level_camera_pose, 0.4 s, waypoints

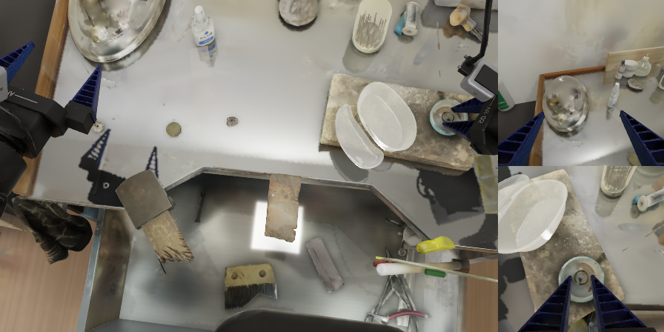R 301 818 288, -49 81 31, 53 0 85, 28. L -275 667 323, 36 23 91, 93 -2 -36, 103. Camera 861, -3 97 25, 100 3 0
R575704322451581531553500585028 L431667331536523591593498464103

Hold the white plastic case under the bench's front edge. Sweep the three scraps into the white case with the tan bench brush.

R575697322451581531553500585027
